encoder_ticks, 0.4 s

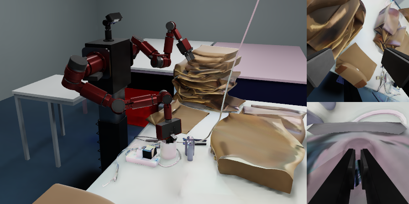R joints 153 -101 57 38 19 -94 -121, 527 -324 64, 10 -6 -99, -52 -86 0, 7. L joints -151 -114 94 -114 30 141 -27, 463 400 419, 55 -1 -84, 49 -81 33, 78. Camera 936 -1742 866, -32 88 -34, 94 34 0
3792,900,2692,2479,2265,974,676,7,327,748,3116,751,2394,3655,1740,78

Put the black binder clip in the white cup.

3787,903,2695,2482,2266,978,674,22,327,748,3116,751,2394,3655,1740,78
